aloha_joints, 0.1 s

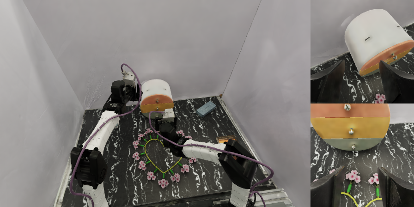R joints 46 106 67 26 47 10, 436 -22 194, 99 -2 -15, -2 -100 1, 59. L joints -14 111 106 -8 10 2, 564 129 327, 89 -41 -21, -42 -91 1, 60. Camera -93 58 892, 69 -4 -72, -8 -100 -3
[-0.247, 1.933, 1.856, -0.144, 0.166, 0.029, 0.67, 0.801, 1.857, 1.168, 0.458, 0.817, 0.176, 0.67]

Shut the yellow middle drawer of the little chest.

done
